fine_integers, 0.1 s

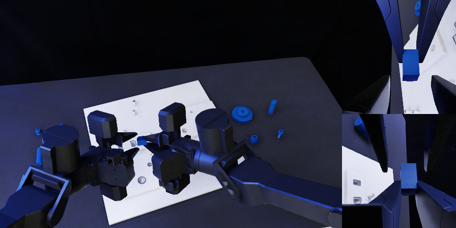R 294 -13 175, 60 74 -32, 47 0 88, 9. L 297 21 174, 62 -72 -33, -47 0 -89, 33. Camera -109 -10 734, 65 -8 -76, -14 -99 -1
29399,-1273,17452,12097,20869,17142,934,29705,2099,17416,-12254,20693,-16874,3293

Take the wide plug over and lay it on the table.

29400,-1279,17443,12101,20867,17138,453,29884,1445,17297,-12155,20770,-17150,3408
